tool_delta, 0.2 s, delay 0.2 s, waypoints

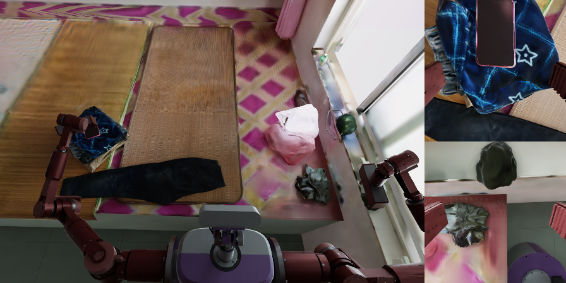R 710 951 281, 37 93 -2, -4 0 -100, 92. L -674 1023 652, -22 89 41, 89 1 46, 92. Camera 1310, 2 87 50, 100 -2 0

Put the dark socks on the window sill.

R489499485501500499500 L500502498499499501500
